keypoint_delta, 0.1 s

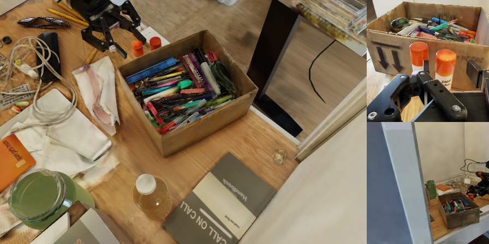R -116 481 433, 69 29 -66, -69 0 -73, 54. Camera 572, 0 89 45, 100 0 0

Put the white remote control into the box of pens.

R499484501497501496503501503
